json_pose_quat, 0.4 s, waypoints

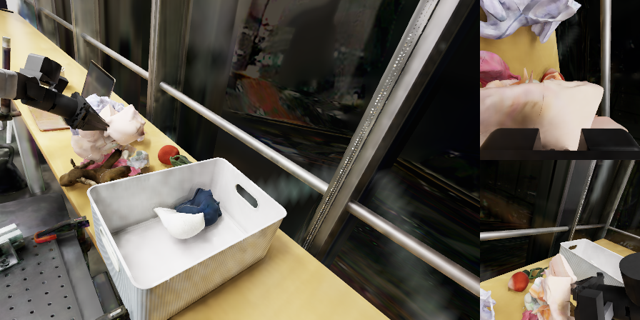R 459 355 188, 86 16 -49, 50 -6 86, 8. Camera 281 -387 560, 62 62 -49, 77 -60 22
{"arm": {"position": [0.459, 0.355, 0.188], "rotation": [0.295, 0.600, 0.620, 0.411], "gripper": 0.008}}

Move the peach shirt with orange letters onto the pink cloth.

{"arm": {"position": [0.457, 0.363, 0.172], "rotation": [0.299, 0.603, 0.614, 0.412], "gripper": 0.000}}
